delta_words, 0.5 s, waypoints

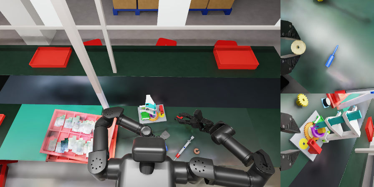R 281 1139 496, -65 57 50, 65 7 76, 39. L 96 1252 274, 2 100 5, 61 2 -79, 33. Camera 1319, -2 85 53, 100 2 0

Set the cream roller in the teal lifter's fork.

R left 36 up 6 near 3 tipnear 11 ccw 6 tipleft 1 close 9 L left 26 up 35 away 56 tipaway 9 cw 4 tipright 5 close 33
